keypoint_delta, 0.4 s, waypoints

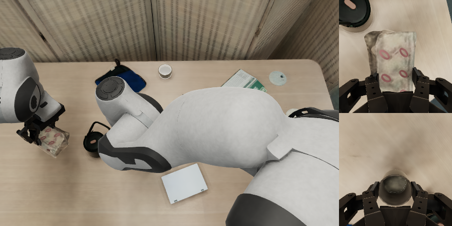R -142 786 275, 0 100 -1, -67 0 -74, 54. L -429 741 267, -15 95 -27, -45 -31 -84, 51. Camera 880, -2 91 42, 100 2 0

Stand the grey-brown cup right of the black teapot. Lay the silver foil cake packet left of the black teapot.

R491531500492499491510499511 L481551495504501502498498496
